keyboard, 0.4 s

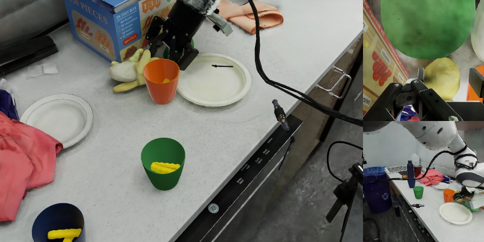R -60 587 664, -53 80 -30, 60 9 -80, 64. Camera 612, 0 76 65, 100 0 0

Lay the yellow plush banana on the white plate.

> f1 x1
